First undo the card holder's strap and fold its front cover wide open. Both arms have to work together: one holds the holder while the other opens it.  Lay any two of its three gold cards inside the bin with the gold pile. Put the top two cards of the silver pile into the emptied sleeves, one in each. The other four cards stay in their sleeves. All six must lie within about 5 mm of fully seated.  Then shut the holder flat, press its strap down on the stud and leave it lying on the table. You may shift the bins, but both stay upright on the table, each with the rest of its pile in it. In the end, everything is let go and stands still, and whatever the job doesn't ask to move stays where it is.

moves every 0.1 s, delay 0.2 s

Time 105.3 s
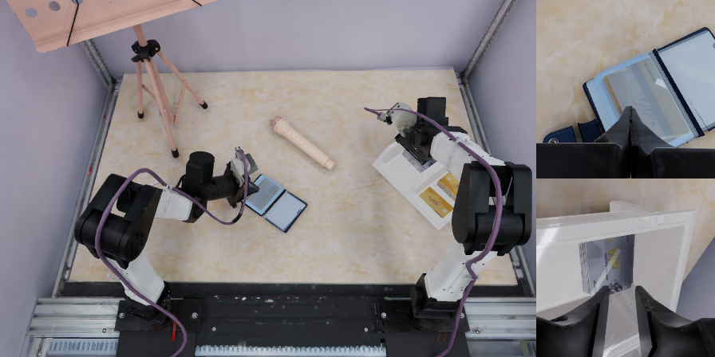C561 R601728390517583553571452552027 L487732367581544538544498410000

R493492493489499519525 L499503502
R494489495488499523516 L499503502
R495496494489499519511 L498503502
R491506489489498513500 L498502502
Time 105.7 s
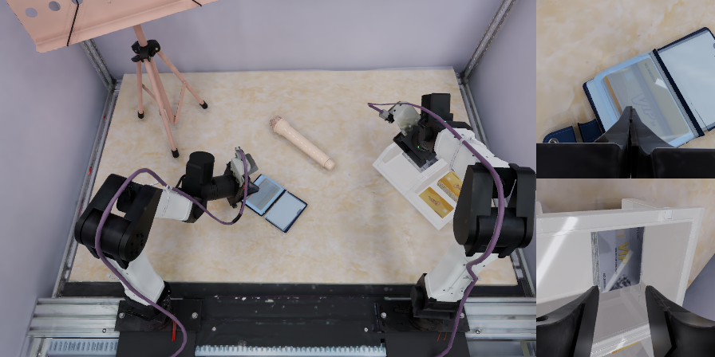C561 R600724390508586550575463554056 L487732367581544538544498410000

R488510488491497508500 L498502502
R489506492494498505500 L499503501
R492504496496498504500 L499503502
R494503497496499503500 L498503502
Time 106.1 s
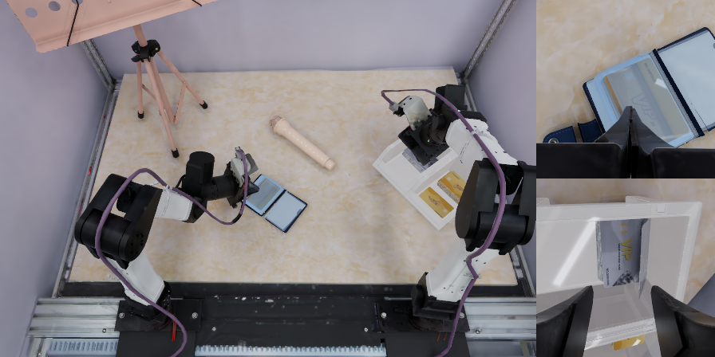C561 R600725388499590544578473556056 L487732367581544538544498410000

R496502499497499502500 L498502502
R497500500 L498502502
R499499501 L499502502
L498503502
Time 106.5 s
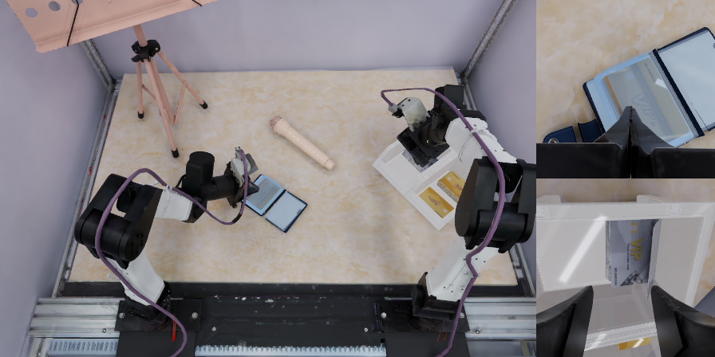C561 R599726387497591541578477558056 L487732367581544538544498410000

R501498501 L498503502
R500499502 L498502502
R500499501 L499503502
L499503501
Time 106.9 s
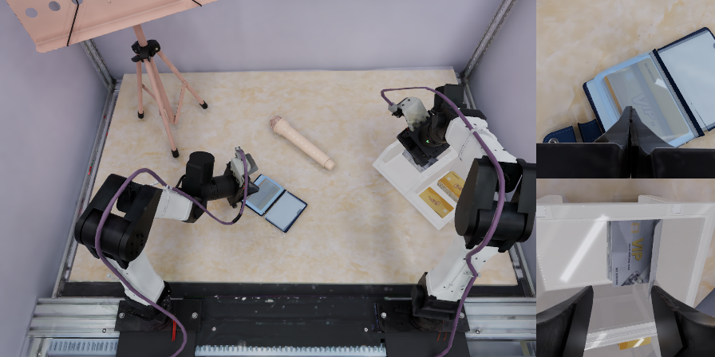C561 R599726387496591541578477558056 L487732367581544538544498410000

R503499504505500495489 L499503502
R506499506508500489489 L498503502
R508499508512500484480 L498503502
R509497509514500481487 L498502502
R511491513517500479480 L498503502
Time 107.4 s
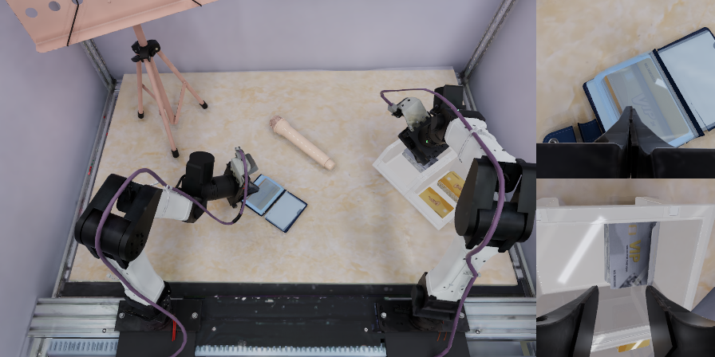C561 R599728387500591542577473557043 L487732367581544538544498410000

R514487517519500478488 L498502502
R515489516516500482492 L498503502
R514492514512500487500 L498503502
R512492512509500491500 L498503502
